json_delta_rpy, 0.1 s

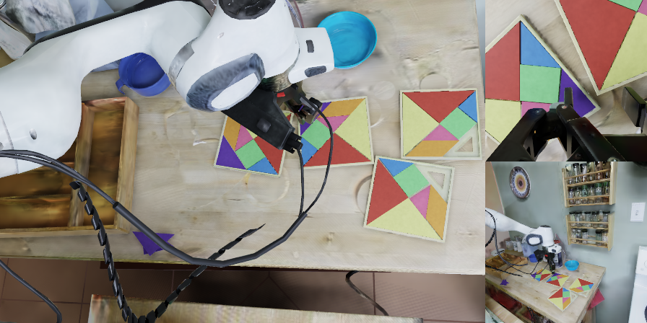R 492 -77 29, 0 -2 -100, 56 83 -2, 53. Camera 144 -205 856, 28 24 -93, 7 -97 -23

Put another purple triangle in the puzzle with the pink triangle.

{"arm": {"position": {"x": -8.8, "y": 9.2, "z": 0.6}, "rotation": {"roll": -0.1, "pitch": 0.0, "yaw": 4.1}}}
